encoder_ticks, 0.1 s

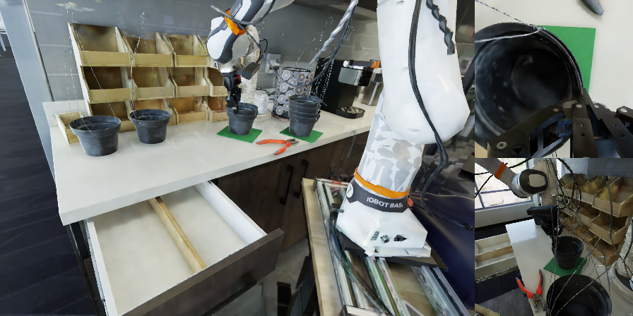R joints -13 21 -29 -112 -5 127 -29, 421 -421 121, -22 -14 -97, 14 97 -17, 2. Camera 282 511 396, 11 -88 -47, -98 -17 9
1897,2286,1720,772,1991,3498,1721,2

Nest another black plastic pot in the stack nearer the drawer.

1898,2282,1719,764,1992,3502,1723,1
